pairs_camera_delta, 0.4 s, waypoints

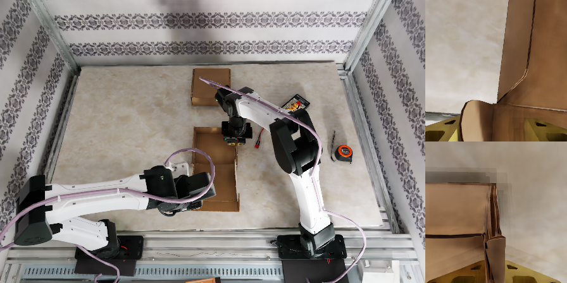R 83 5 1078, 2 51 86, 100 0 -3, 5. L -72 166 866, 13 21 97, 97 -21 -8, 35. Camera 966, -2 -50 -87

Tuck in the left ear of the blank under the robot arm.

R: position x=+0 y=+0 z=+0 grip=-5 | L: position x=-1 y=+1 z=-6 rotation rx=+0.5 ry=-3.4 rz=+13.0 grip=-1
